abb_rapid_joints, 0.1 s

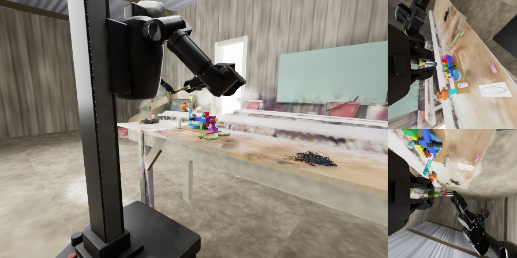R joints -27 -39 25 -105 44 -55 23, 399 26 290, 15 96 -23, -20 26 95, 19. L joints 76 99 69 -154 -71 -24 -40, 338 79 263, 56 -51 -66, 62 78 -8, 18. Camera -577 -840 258, 76 62 -18, 63 -77 0
T_ROB_R: MoveAbsJ [-26.8,-39.1,25.0,-105.4,44.4,-55.4,23.5], vmax, fine, tool0;
T_ROB_R: g_MoveTo 18.8;
T_ROB_L: MoveAbsJ [75.7,99.0,69.0,-154.4,-70.8,-23.5,-39.9], vmax, fine, tool0;
T_ROB_L: g_MoveTo 18.0;

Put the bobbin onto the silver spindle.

T_ROB_R: g_MoveTo 4.9;
T_ROB_L: MoveAbsJ [75.6,99.4,69.2,-154.2,-70.0,-23.5,-40.2], vmax, fine, tool0;
T_ROB_L: g_MoveTo 3.9;
